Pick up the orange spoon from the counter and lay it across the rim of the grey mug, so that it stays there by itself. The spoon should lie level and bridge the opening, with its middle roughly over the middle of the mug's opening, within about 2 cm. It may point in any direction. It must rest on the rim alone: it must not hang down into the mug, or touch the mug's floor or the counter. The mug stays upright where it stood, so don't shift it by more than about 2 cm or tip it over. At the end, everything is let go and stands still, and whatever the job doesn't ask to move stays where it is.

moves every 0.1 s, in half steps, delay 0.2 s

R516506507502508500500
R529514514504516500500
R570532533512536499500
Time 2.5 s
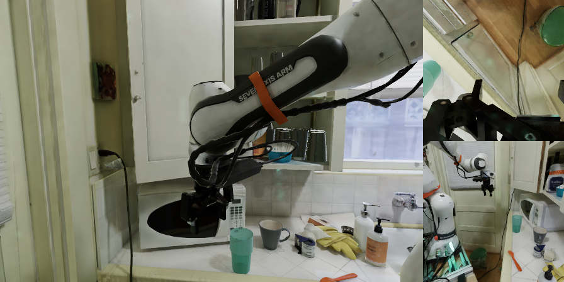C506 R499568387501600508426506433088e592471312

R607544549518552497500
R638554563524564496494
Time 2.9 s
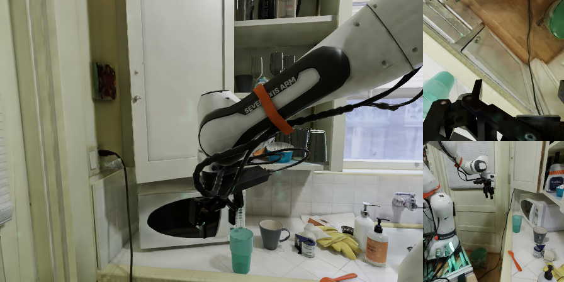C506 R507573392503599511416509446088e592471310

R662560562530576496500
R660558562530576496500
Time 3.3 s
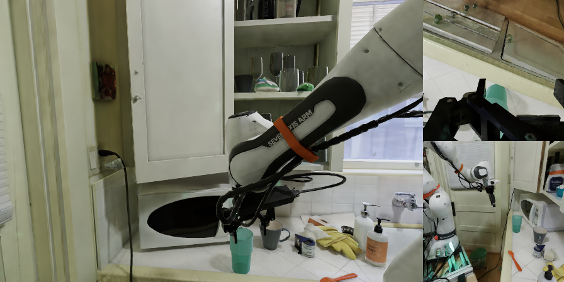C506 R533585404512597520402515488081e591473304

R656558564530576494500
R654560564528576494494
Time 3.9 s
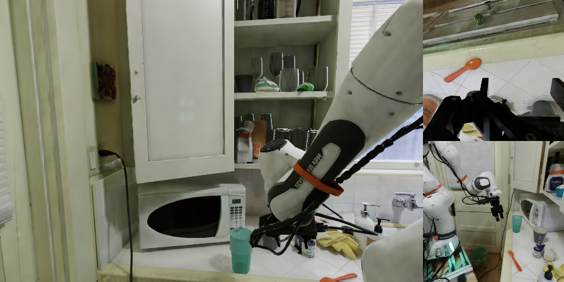C506 R566598417529591528411515543075e578473306

R632584568522576499500
R622592572522574501500
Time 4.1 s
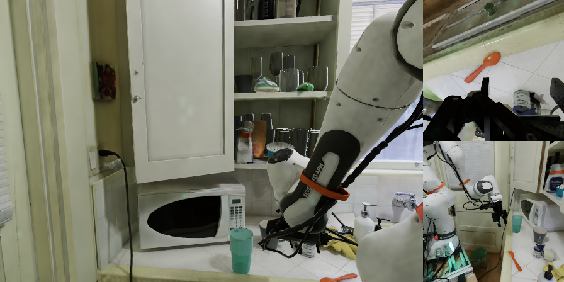C506 R581604422538588527425513565074e573472317

R609598575524572506500
R588600570520562507494
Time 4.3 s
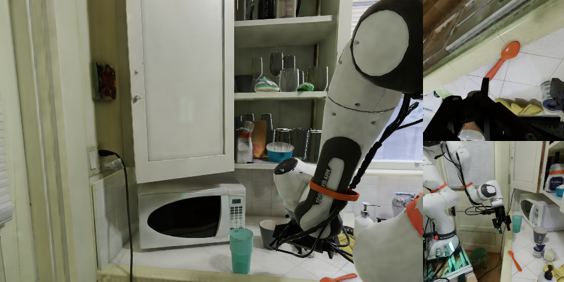C506 R592610425545586525438510578074e574471329

R568598562516554507494
R541582551510536507494
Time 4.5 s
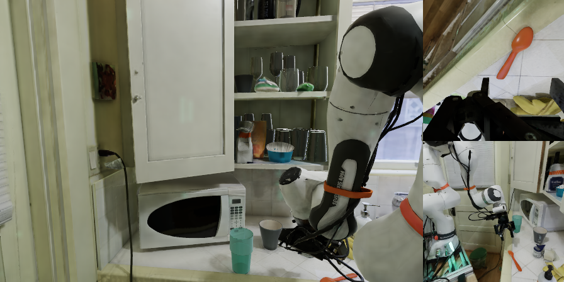C506 R601616429549584522452505588072e581472342

R523564542506520504500
R512538529504510502500
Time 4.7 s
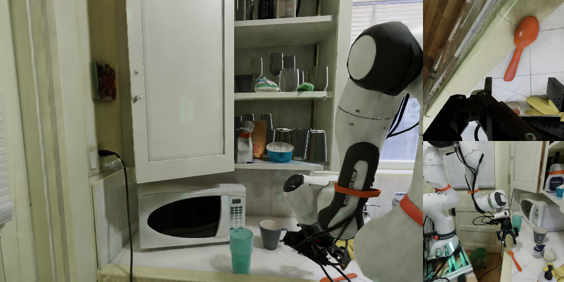C506 R605623432550585518463502593067e591474351

R509516521504506500500
R509502517
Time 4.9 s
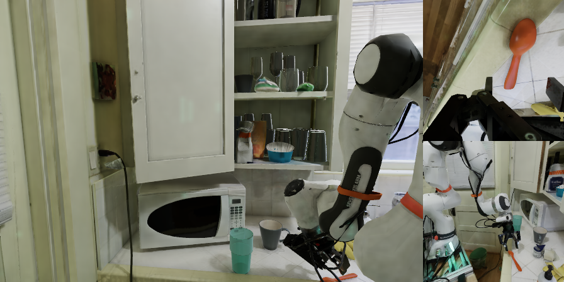C506 R606627433549586517465501594066e596477357

R509496513
R511494511
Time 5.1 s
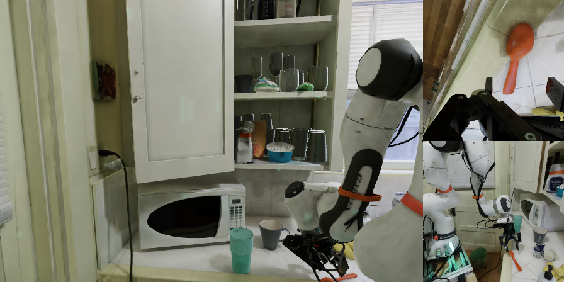C506 R605628434548586516466501594066e598478359

R511496509
R510496507
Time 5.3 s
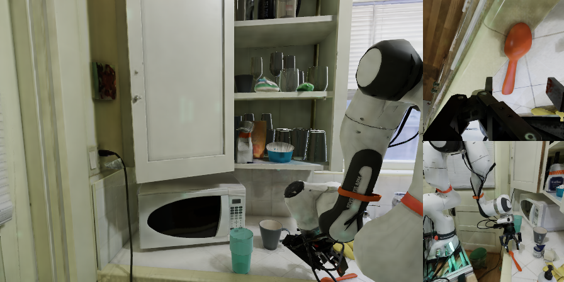C506 R606628435549586517467500594066e598478359

R506498504
hold
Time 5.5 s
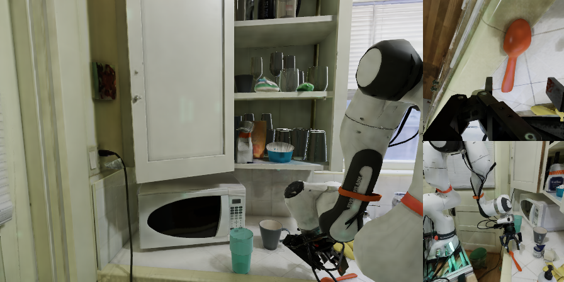C506 R606628435549585517467500594066e598478359

hold
hold
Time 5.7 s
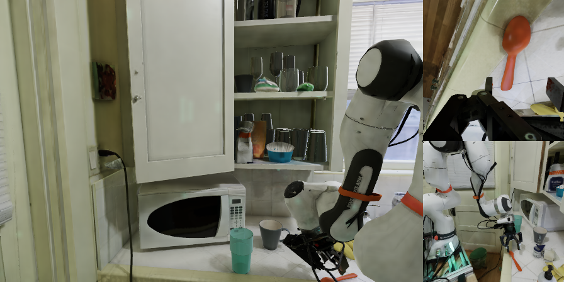C506 R607627435550585518467500594066e598478359

hold
R528512506500500500471
R551518513500500500471
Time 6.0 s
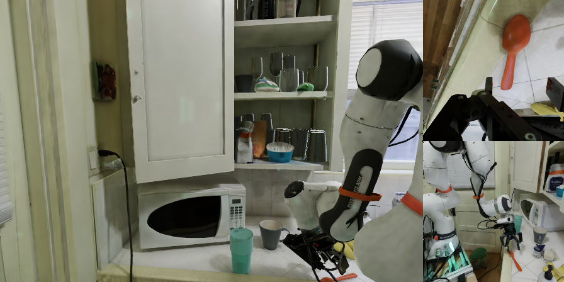C506 R607627435550585518467500594066e598478359

R551520511500500500474
R549528513498500502484
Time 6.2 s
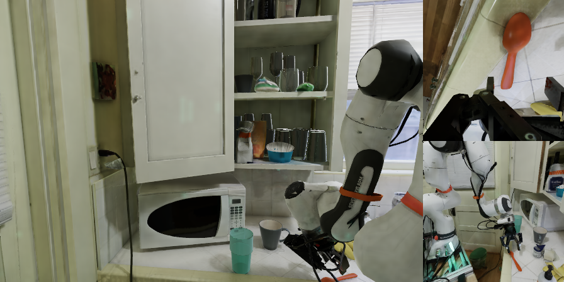C506 R609628436550584518467500594058e599478359

R539530513500500504494
R533530514
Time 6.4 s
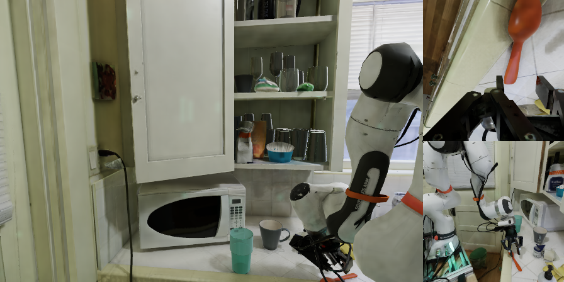C506 R614629437551584518467500594040e601479360

R527528512
R515520509
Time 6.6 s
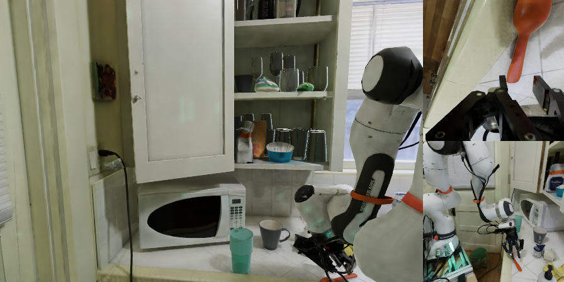C506 R619631438552584518467500594038e604481362

R506520506
R500520506
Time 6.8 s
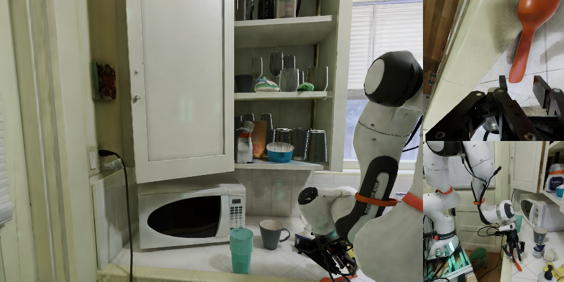C506 R621633438551584517467500594038e606482364

R498520504
R498522504
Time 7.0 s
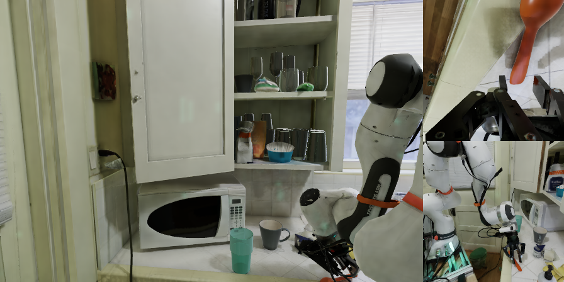C506 R622634438551584518467500594038e608483365

R498520504
R496518504
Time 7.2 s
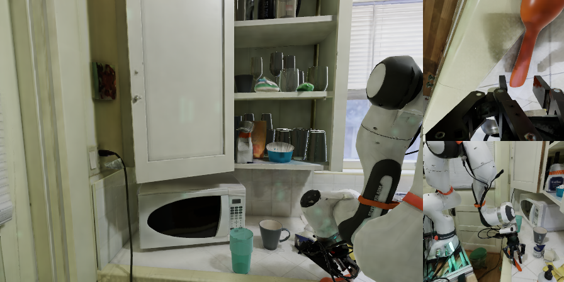C506 R622635439551584518467500594038e609484365

R496518504
R496512502
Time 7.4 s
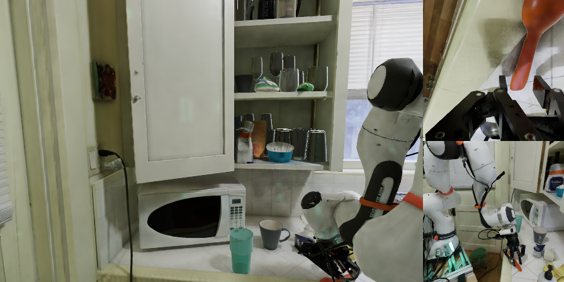C506 R622637439550585518467500594038e610484366

R494506502
R494502502
